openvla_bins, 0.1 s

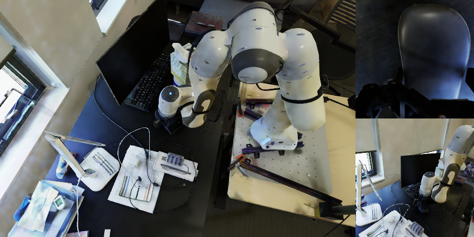R -67 14 1107, -11 32 94, -76 58 -29, 84. Camera 1015, 0 -45 -89

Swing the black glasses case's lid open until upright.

128 128 127 128 128 128 244
